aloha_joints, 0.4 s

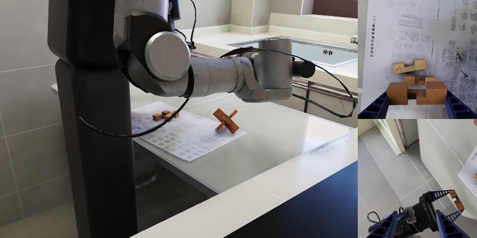R joints 6 -20 -10 -101 -99 75 -59, 308 -116 212, 44 86 -25, -53 2 -85, 47. L joints -18 39 -25 -116 56 91 116, 250 123 114, -8 -38 -92, -93 -30 20, 64. Camera -344 -830 451, 52 77 -38, 83 -56 0
[-0.314, 0.675, -0.443, -2.026, 0.984, 1.589, 2.018, 0.62, 0.105, -0.346, -0.182, -1.769, -1.735, 1.304, -1.026, 0.46]

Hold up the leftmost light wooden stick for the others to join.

[-0.413, 0.636, -0.306, -1.835, 1.252, 1.585, 1.990, 0.23, 0.091, -0.276, -0.137, -1.594, -1.901, 1.327, -1.006, 0.45]
